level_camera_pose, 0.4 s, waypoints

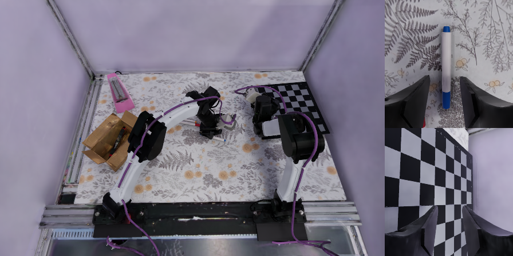R 367 875 649, 41 32 86, 53 -85 6, 34. L 81 914 514, 51 85 -15, -30 1 -96, 38. Camera 958, -1 86 51, 100 1 0
R592719412541532586553415506034 L520729378551585485470501404038

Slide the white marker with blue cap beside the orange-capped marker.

L521733379551585485470500404039
